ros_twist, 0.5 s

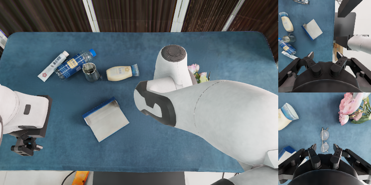R 527 -122 84, 1 0 -100, -23 -97 0, 64. L 324 251 304, -1 -2 -100, -100 0 1, 85. Camera 205 -29 864, 40 0 -92, 1 -100 0

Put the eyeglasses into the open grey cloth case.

right_twist: {linear: {x: 0.001, y: 0.000, z: -0.001}, angular: {x: 0.00, y: 0.00, z: 0.00}}
right_gripper: {position: 0.064}
left_twist: {linear: {x: 0.000, y: 0.000, z: 0.000}, angular: {x: 0.00, y: 0.00, z: 0.00}}
left_gripper: {position: 0.085}
